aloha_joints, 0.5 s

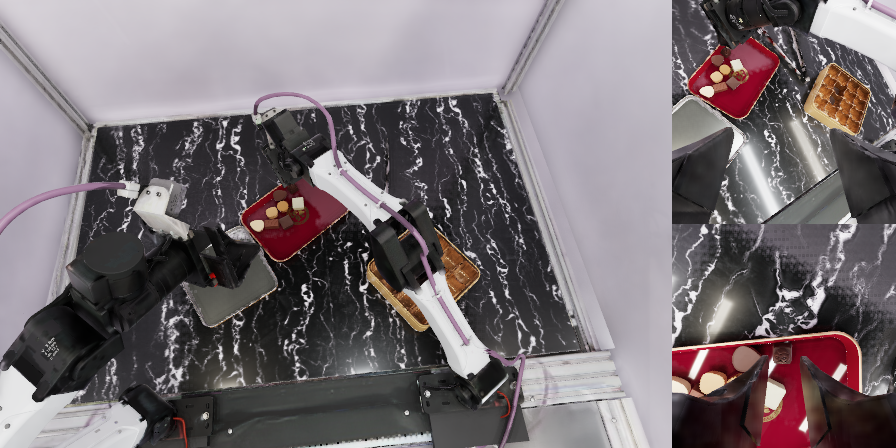R joints 34 145 131 -38 3 2, 511 30 71, 54 30 -79, 50 -86 1, 31. L joints -41 55 67 -35 -3 -26, 234 105 331, 74 -54 -40, -41 -83 37, 87. Camera -19 -45 915, 41 -3 -91, -9 -100 -1
[-0.707, 0.964, 1.164, -0.617, -0.058, -0.450, 1.00, 0.586, 2.535, 2.284, -0.663, 0.047, 0.041, 0.35]

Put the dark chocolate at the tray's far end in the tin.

[-0.707, 0.964, 1.164, -0.617, -0.058, -0.450, 1.00, 0.580, 2.545, 2.214, -0.583, 0.000, -0.010, 0.35]
